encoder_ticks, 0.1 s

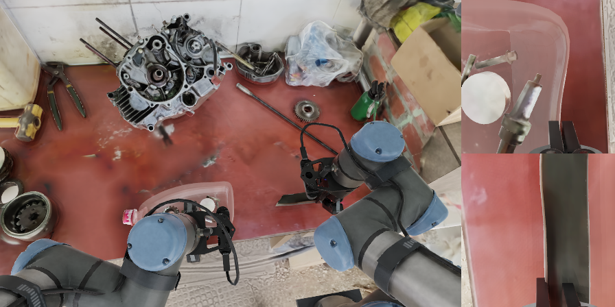R joints -69 -73 -147 -51 90 -67, 305 -331 55, 0 0 -100, 100 -5 0, 9. L joints -119 -84 -147 -20 86 64, 264 -12 65, 24 -22 -94, -96 4 -26, 3. Camera 94 -1 795, 44 -14 -89, -16 -98 8
1266,1223,375,1472,3072,1287,9,698,1091,380,1815,3024,2775,3

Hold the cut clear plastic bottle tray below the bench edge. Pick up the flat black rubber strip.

1266,1215,370,1484,3072,1287,0,699,1085,377,1825,3023,2776,0
